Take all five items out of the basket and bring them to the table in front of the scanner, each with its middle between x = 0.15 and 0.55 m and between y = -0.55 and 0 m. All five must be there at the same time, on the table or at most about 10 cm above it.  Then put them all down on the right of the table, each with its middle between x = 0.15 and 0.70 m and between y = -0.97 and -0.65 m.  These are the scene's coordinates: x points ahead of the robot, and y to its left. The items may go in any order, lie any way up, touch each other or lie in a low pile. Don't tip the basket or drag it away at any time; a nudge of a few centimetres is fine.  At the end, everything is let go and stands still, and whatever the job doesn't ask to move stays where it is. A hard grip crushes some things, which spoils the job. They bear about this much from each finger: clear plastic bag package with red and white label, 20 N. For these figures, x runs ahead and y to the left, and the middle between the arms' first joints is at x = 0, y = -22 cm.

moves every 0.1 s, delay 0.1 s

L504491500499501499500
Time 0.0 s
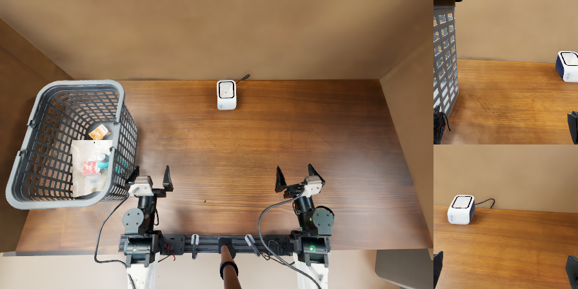C569 R568675300489505599599500511104 L445675298498508600600496502105

L509482500
L519465499495504494500
L523446498493504490500
L518438499487500484490
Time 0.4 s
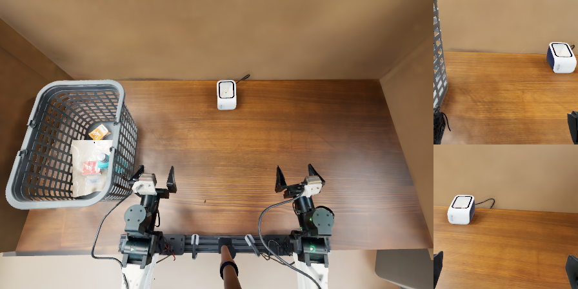C569 R568675300489505599599500511104 L450673298505518598600494496105

L512437501483497481490
L497437504482489479486
L486436505482483478490
L475440506484477478488
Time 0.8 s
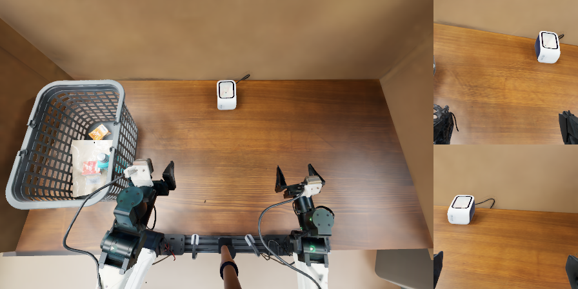C569 R568675300489505599599500511104 L454655297506547588597478505086

L468443508486473479492
L466452508488472479491
L465458508490471479494
L463467507491470479500
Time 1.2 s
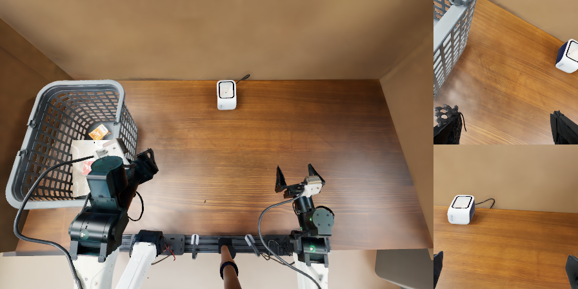C569 R568675300489505599599500511104 L443643298492565576587468537074

L463473507493470480500
L462481507494470480500
L462486506495470480500
L463492507496469479500
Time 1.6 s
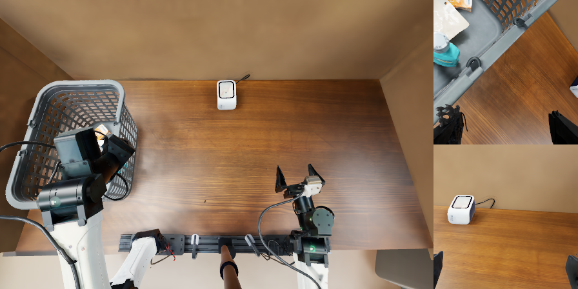C569 R568675300489505599599500511104 L427639300481581556557463573073

L464498507496469479500
L466505507497469478500
L467508507498469478500
L470512506498470478500
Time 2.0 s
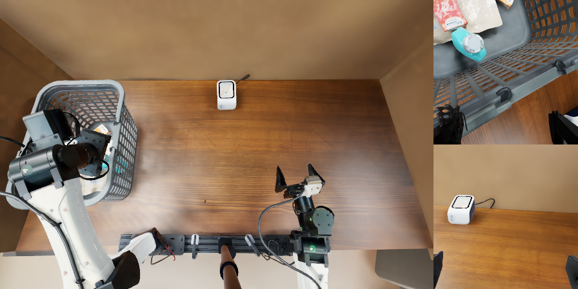C569 R568675300489505599599500511104 L414643301483590541520463591073

L472514507499471479500
L476516507499472480500
L478517506499473480500
L482519506498475482500
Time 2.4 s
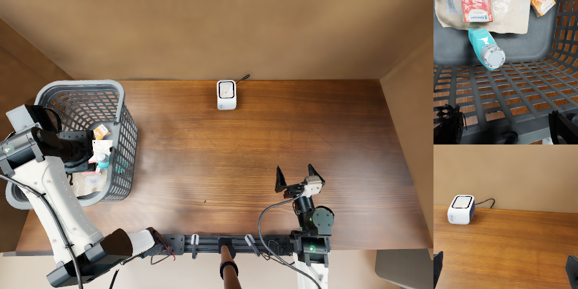C569 R568675300489505599599500511104 L406650302491595531489468594073

L483520507498477483500
L488521506497481485500
L491521506497484487500
L496517505497489491500
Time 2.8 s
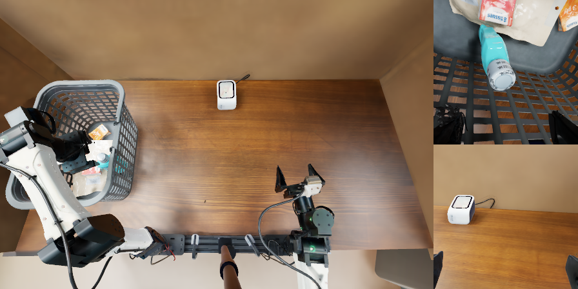C569 R568675300489505599599500511104 L400660303502597523462479590073

L499515503497492493500
L500510501498495495500
L500506500499496497500
L500503500500497498500
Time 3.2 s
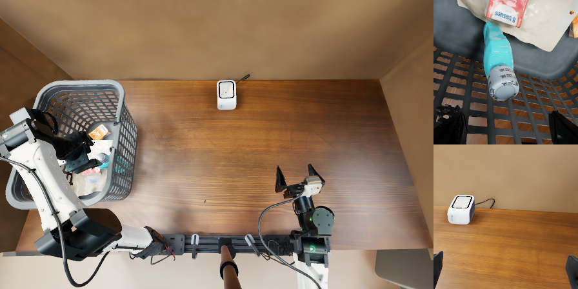C569 R568675300489505599599500511104 L400663304505598521457483589073

L500503500
L500502501
hold
hold
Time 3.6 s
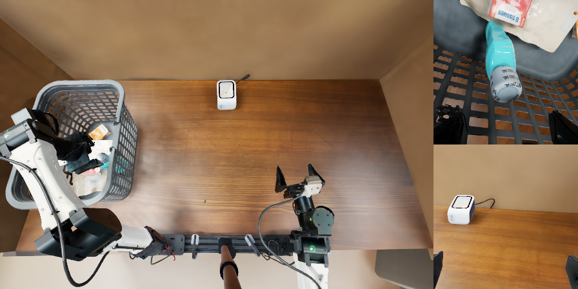C569 R568675300489505599599500511104 L400664303506598520455484588073

hold
hold
hold
hold
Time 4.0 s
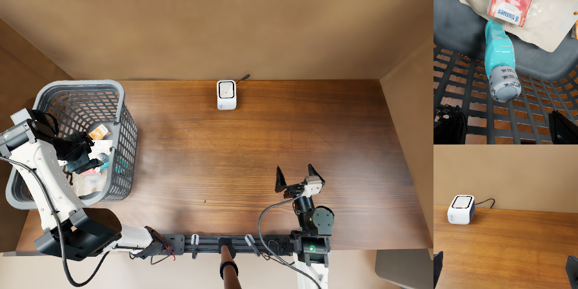C569 R568675300489505599599500511104 L400664304506598521454484587073

hold
L498507501498501497500
L496514503496501493500
L497526505493502491500
L498532507493503490500
L503532505494503493500
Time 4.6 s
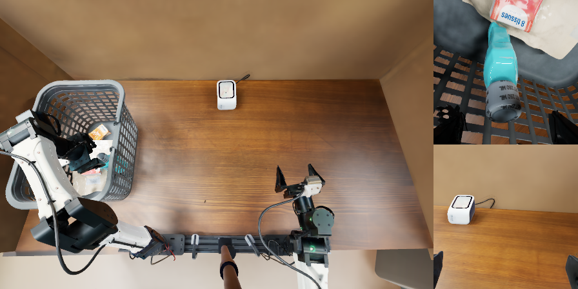C569 R568675300489505599599500511104 L399672305515598515452494588073

L505533503495502495500
L507530502496502497500
L507526502496502497500
L506520501497502498500
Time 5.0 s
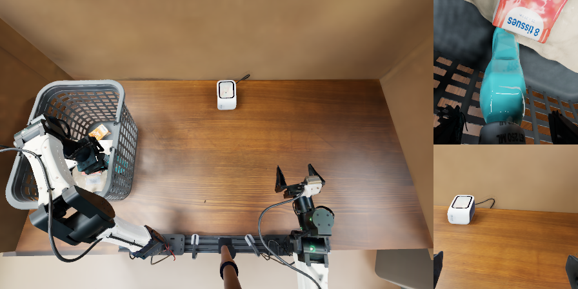C569 R568675300489505599599500511104 L399682305519598510453500588073

L506516502
L506509502
L506504502
L505502503
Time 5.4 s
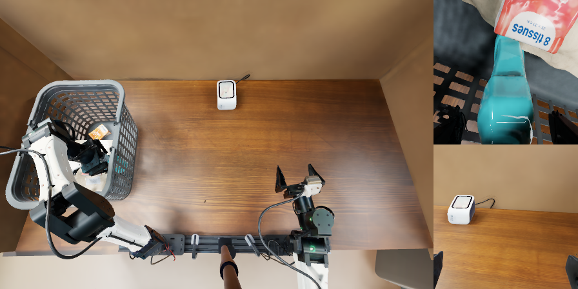C569 R568675300489505599599500511104 L400686305520597509453502588073

L505502503
L505502503
L504501502
L502501501
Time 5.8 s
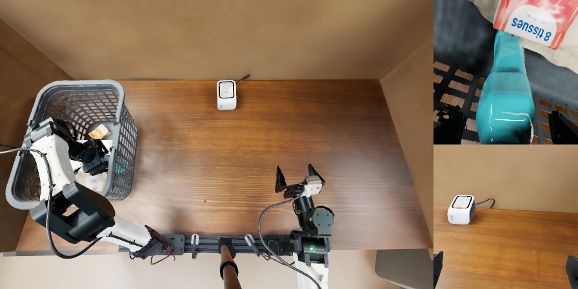C569 R568675300489505599599500511104 L401686305521597508454502589073

hold
hold
L500500500500500500460
L499500500500500500460
